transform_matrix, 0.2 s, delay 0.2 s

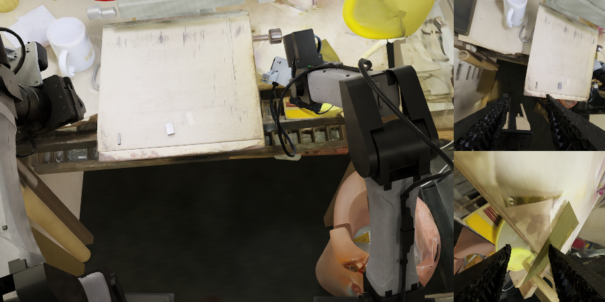R 504 -160 -5, 57 -25 -78, 71 -32 63, 60. L 273 288 235, 46 -11 -88, 26 -93 26, 59. Camera -114 7 854, 46 3 -89, 2 -100 -2
right matrix: 0.403 0.713 0.574 0.504 0.915 -0.318 -0.247 -0.160 0.007 0.625 -0.781 -0.005; gripper: 0.060
left matrix: 0.848 0.264 0.460 0.273 0.350 -0.930 -0.112 0.288 0.398 0.256 -0.881 0.235; gripper: 0.059

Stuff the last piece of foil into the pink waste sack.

right matrix: 0.407 0.727 0.553 0.496 0.913 -0.320 -0.252 -0.159 -0.006 0.608 -0.794 -0.009
left matrix: 0.849 0.264 0.458 0.273 0.349 -0.931 -0.111 0.288 0.397 0.254 -0.882 0.235; gripper: 0.060
